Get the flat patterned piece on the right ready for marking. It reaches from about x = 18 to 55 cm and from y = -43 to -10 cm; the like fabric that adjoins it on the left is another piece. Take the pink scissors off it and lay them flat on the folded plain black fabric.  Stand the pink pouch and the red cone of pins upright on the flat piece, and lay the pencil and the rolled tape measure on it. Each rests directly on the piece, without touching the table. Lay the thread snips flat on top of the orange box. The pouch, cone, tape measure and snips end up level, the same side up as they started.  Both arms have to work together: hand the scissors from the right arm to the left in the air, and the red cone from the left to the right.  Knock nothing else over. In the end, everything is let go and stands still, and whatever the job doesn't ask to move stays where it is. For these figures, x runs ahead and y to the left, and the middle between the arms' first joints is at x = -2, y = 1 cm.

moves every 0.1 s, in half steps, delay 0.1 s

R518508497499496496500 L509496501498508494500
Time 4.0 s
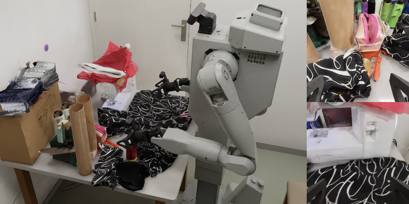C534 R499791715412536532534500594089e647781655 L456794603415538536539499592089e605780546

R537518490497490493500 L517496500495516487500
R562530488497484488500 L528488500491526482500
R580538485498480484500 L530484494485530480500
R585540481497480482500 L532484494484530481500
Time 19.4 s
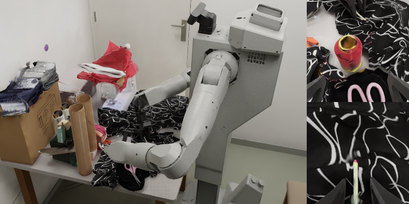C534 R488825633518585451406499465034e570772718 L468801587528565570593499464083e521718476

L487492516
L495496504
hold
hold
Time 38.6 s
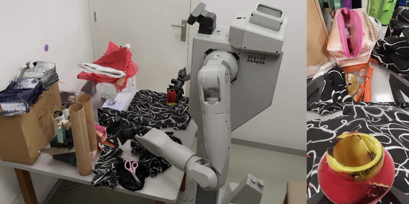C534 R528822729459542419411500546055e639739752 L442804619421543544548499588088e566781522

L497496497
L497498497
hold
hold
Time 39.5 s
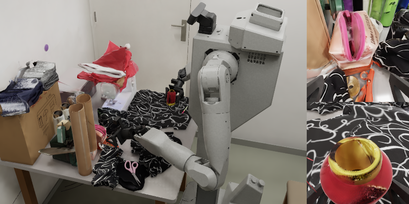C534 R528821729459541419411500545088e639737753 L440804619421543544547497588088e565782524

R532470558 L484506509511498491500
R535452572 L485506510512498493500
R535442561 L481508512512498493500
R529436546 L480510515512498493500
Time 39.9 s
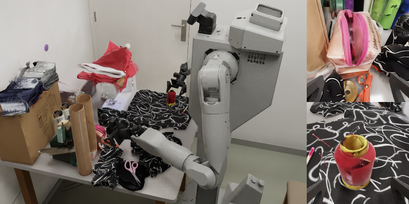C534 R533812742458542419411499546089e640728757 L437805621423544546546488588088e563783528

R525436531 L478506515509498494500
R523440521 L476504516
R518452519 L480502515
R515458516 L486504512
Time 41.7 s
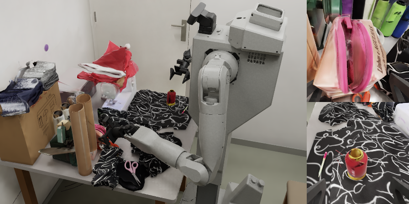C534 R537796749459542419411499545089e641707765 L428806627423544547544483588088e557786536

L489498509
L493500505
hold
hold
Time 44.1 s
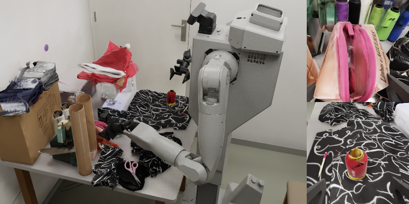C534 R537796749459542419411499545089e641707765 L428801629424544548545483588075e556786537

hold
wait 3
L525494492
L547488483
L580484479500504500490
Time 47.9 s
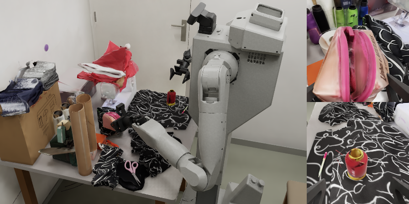C534 R537796749459542419411499545089e641707765 L448791634436544563569497573075e555780520

L506500509
L506500509
L505500507
L505500507
L504500505
L506502504
L506502504
L504502505
L503502503
L503502503
L503502503
L503502503
L503502503
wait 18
L522488491506506500490
L542474481512510502490
L578464501519526503490
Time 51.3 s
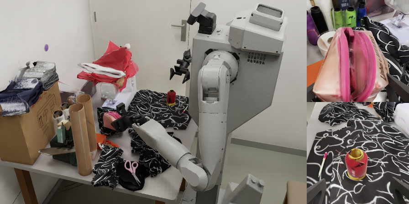C534 R537796749459542419411499545089e641707765 L451788634439541568572492569075e556778517

L596466520519536503490
L589478555513542499490
L576492582508544499490
L560490601508544499490
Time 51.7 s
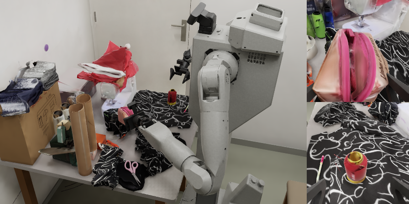C534 R537796749459542419411499545089e641707765 L467785641457535583586489549075e555774511

L575496616508550493490
L577518616503544490490
L544524599499532496490e454530572
L502508581500522506490e451526571
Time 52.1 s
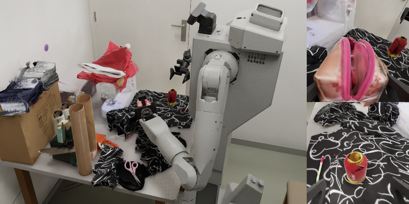C534 R537796749459542419411499545089e641707765 L491788666497532595596476511075e544778520

L492504587502522510490
L501514592502522510490
L506522597501520508490
L498526591501516508490
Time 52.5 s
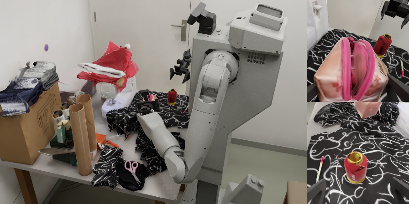C534 R537796749459542419411499545089e641707765 L498792684517530594597477490075e536782534

L492528587501512508490
L486530579501508508490
L487534574503508507490
L484540567501506508490
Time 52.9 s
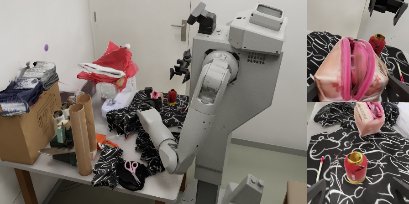C534 R537796749459542419411499545089e641707765 L503799700530528591594477476075e530784549

L483544561501504508490e493506569
L478550548501500508490e501506556
L481556538500498506490
L471552520498494505490
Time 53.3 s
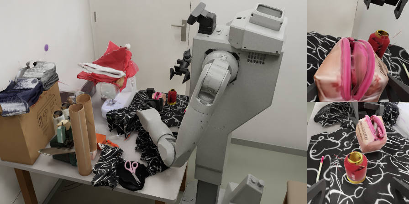C534 R537796749459542419411499545089e641707765 L507808710537526589592478469075e529785560

L466542507499492507490
L468534500499492507490
L464534497497490508490
L462530498492488507490
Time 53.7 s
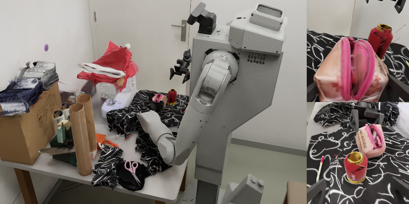C534 R537796749459542419411499545089e641707765 L507812711538523589592479466075e529785563

L462528498492488507490
L462526496492488507490
L464526495492488507490
L462526496492490507490
L461524494492490507490
L467524494492490507490
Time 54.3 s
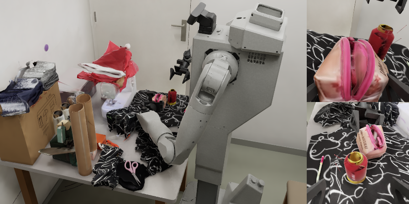C534 R537796749459542419411499545089e641707765 L507812711538523589592478466075e530785564

L469524493492490507490
L474524495492492507490
L474522493492492507490
L474522493494492507490
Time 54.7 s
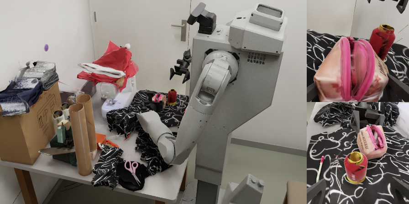C534 R537796749459542419411499545089e641707765 L507812712537524590592479467075e530785564

L474522493494492507490
L474522495494492507490
L474520495494492507490
L476520494494492507490
L476520494494494507490
L476520494494494507490
L475520493494494507490
L475520493493494505490
L476520494493492505490
L478520494493492505490
L478520494493494505490
L476518494494494507490
L481520490496494506509
L486522486496494506500
L486520486498496505500
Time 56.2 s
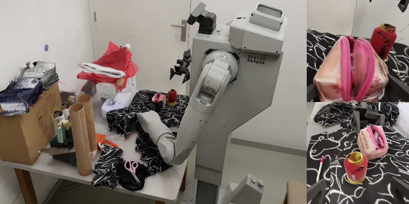C534 R537796749459542419411499545089e641707765 L506813712537524590592480468075e530785564

L488518486497496503500
L490516487
L493514488
L496508491
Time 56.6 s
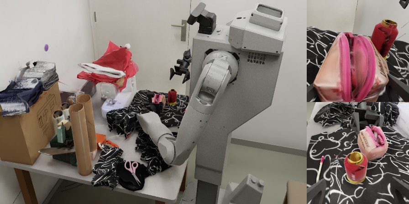C534 R537796749459542419411499545089e641707765 L506815710536526590593480469076e530785563

L495502493
L494498496
L494498496
L495498498
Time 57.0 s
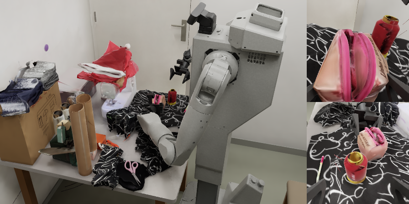C534 R537796749459542419411499545089e641707765 L506816709535527590593480470076e530786562

L497498497
hold
hold
hold
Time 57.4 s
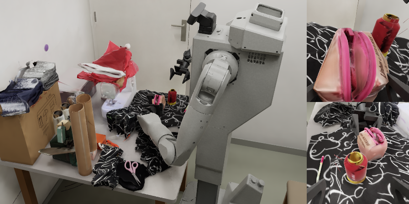C534 R537796749459542419411499545089e641707765 L506816709535527590593480470076e530786562

hold
hold
L510494503501500502514
L517488504501500502514
L514488503502502499510
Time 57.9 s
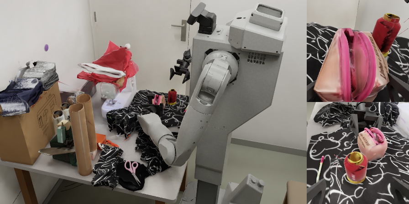C534 R537796749459542419411499545089e641707765 L506815709534527590594482471087e531786561

L507494501
L497476493
L493452483
L494436474498500501500
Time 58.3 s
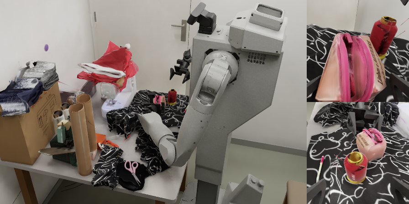C534 R537796749459542419411499545089e641707765 L507812708534528590594481470088e530785559

L492432469497498503500
L497440467496496506500
L503448464493494505500
L507454463491494506500
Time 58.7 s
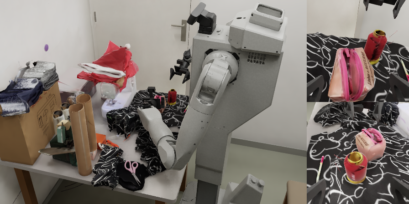C534 R537796749459542419411499545089e641707765 L506799702530532590595484474088e529784552

L506454461490494508500
L499456455490490508500
L492458449490486508500
L491468441490482506500
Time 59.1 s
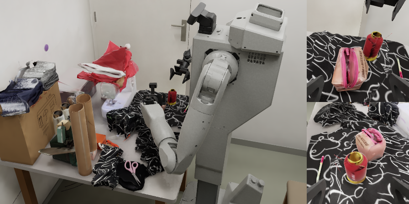C534 R537796749459542419411499545089e641707765 L505790693521540589598488483088e531783543

L491474435489480504500e537498448
L485478426491476504500e548496442
L483482421491472504500
L483490414487470501500
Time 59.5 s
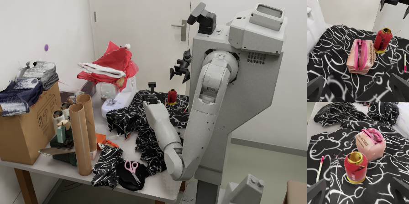C534 R537796749459542419411499545089e641707765 L499784679502546589600492502088e538782533

L479492411489470500500
L478492414491470499500
L480496413490468497500
L481496415490468496500
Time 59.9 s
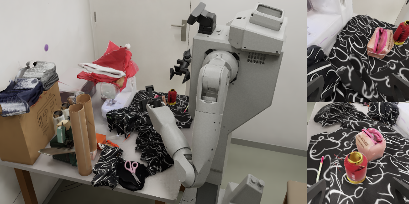C534 R537796749459542419411499545089e641707765 L491782661479553582596496527088e549780522

L481494415491468495500e557486460
L478494414491466495500e554484463
L476494408490466496500
L475494411490466496500
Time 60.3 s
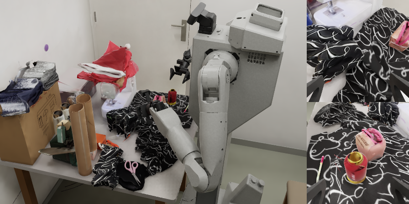C534 R537796749459542419411499545089e641707765 L484780642460559570586498551088e561778516

L481494419491466495500
L489494440495474493500e518484475
L490496452498480494500e492478464
L493498473497492497500
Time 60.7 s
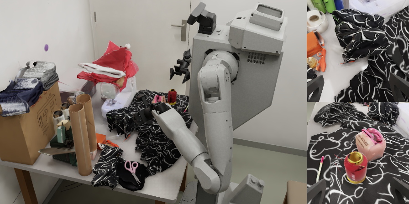C534 R537796749459542419411499545089e641707765 L481780628449564558574498568088e568776512

L494496491
L502498506
L504498505
L504498505
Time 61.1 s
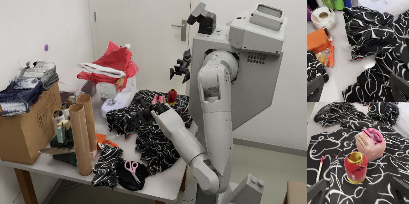C534 R537796749459542419411499545089e641707765 L478779626447564555572500569088e566774510

L502498506
L501500504
hold
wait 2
R500480500500500500460
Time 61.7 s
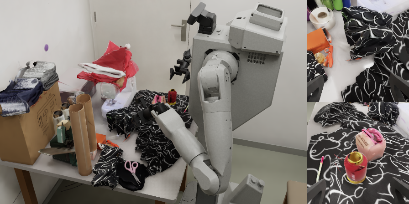C534 R537796749459542419411499545089e641705765 L479779626447564556572500569088e566774510

R500460500500500500460
R494448491504500499460
R483444485506502498460
R464462452507502495462
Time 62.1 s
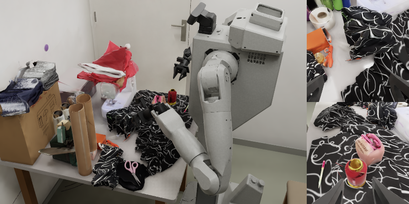C534 R535787746457543420412498547023e639698767 L479779626447564556572499569088e566774510

R448484430509504494478
R442502415507506495500
R445508417505506496500
R445506427504506499500
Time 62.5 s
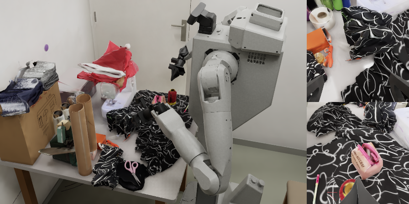C534 R526788732457551425413501550000e639700766 L479779626447564556572499569088e566774510

R441500433504506500500
R442502435506506500500
R441500433504506500500
R440500431504506500500
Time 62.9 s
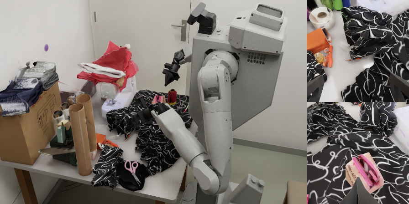C534 R515789720455555430416500554000e639717762 L479779626447564556572499569088e566774510

R439502430506506498500
R436500427506506500500
R432496428504506500500e464596463
R434498427504506499500e456594460
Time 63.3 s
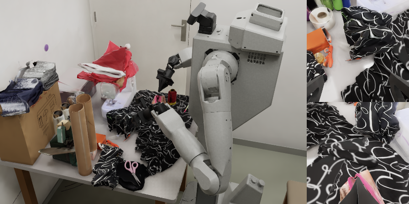C534 R505792707454560435419500558000e634734756 L479779626447564556572499569088e566774510

R435502423506506498500
R436504420506506498500
R434504427506506500500
R435520434504506500500
